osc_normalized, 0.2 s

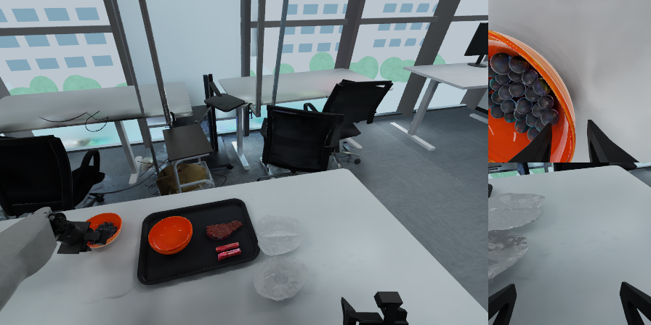R 441 -235 139, 92 1 -38, 0 -100 -3, 89. L 670 599 54, 34 -1 -94, -94 1 -34, 30. Base. Camera 154 58 775, 81 0 -58, 0 -100 0

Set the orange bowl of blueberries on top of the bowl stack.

[0.000, 0.000, 0.000, 0.000, 0.000, 0.000, -0.98, -0.001, 0.020, -0.017, 0.003, 0.001, 0.010, 1.00, 0.000, 0.000, 0.000]
